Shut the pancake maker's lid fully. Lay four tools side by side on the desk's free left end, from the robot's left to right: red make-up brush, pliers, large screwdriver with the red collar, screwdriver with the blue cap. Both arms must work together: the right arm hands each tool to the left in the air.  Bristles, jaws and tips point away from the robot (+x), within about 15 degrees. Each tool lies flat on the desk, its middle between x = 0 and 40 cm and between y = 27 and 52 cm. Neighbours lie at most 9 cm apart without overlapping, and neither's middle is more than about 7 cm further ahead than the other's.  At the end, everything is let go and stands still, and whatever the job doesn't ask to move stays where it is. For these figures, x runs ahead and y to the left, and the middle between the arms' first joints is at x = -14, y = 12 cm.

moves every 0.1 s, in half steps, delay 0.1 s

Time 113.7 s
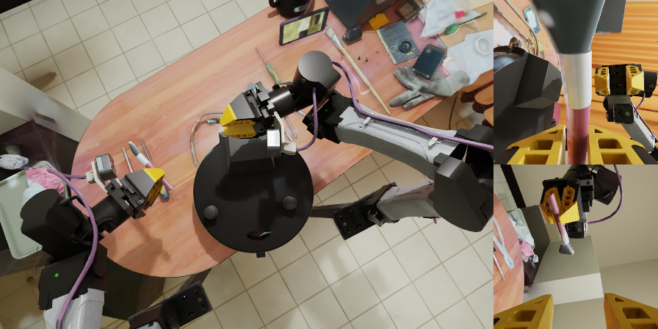C580 R489625290410500457492401515031 L458634269567530568520405522011

R530500499499506497500 L444526473486490525490
R532496500498508499500 L439534474483492527490
R532494500498510499500 L438542473477494530490
R530498501499508497500 L445534476480494524490
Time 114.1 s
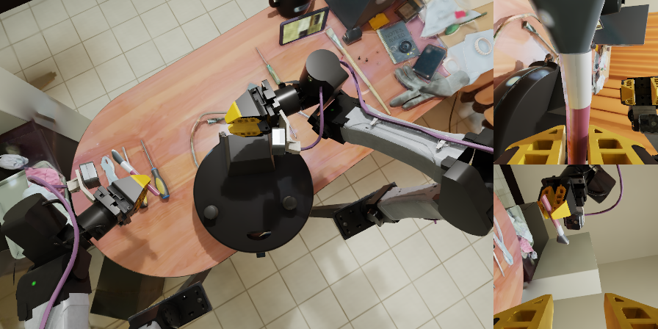C580 R492624290408500460493402516031 L447639267556544571534410529011

R529496503499510497500 L444538473478494528490
R528498505499512497500 L441540470475496531490
R526500504499512497500 L447532477478496523490
R527502507499514497500 L441536474474498526490
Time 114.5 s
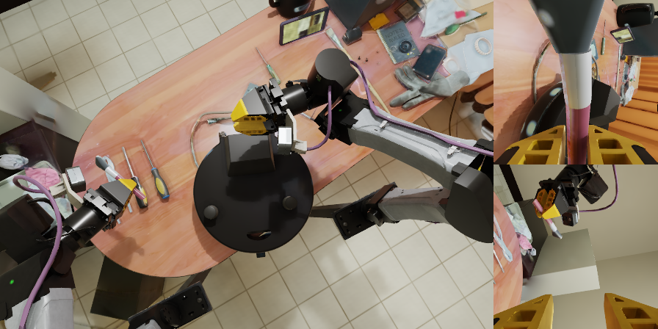C580 R495622291407500463493401516031 L436645264542560568548422539011

R528502511499516497500 L440542472472500527490
R524504510499516497500 L449534475474500522490
R526502510499516497500 L444538473471502523490
R529502509499518497500 L441542470468502526490
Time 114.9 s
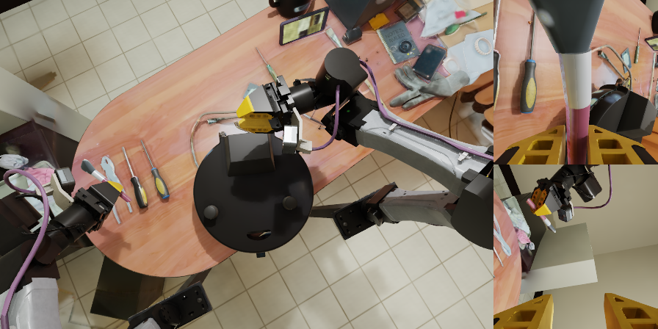C580 R497621293406500467494402516031 L426651263532573561560435547011

R526504510499516497500 L450532474475502520490
R527504509499516497500 L447540470470504520490
R526504510499516497500 L444544469467506523490
R524506510497516497500 L452534474472504517490
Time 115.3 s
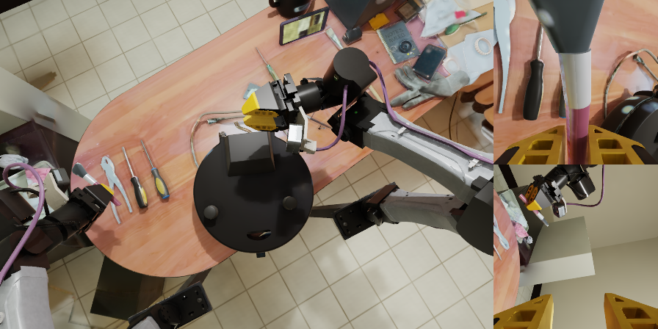C580 R500619294404500471495402517031 L418657262522582553568448552011

R526504510499516497500 L449542471467506517490
R528504511499518497500 L446546468464508520490
R524506510499516497500 L455538471468508515490
R526506510499516497500 L454546469464510514490
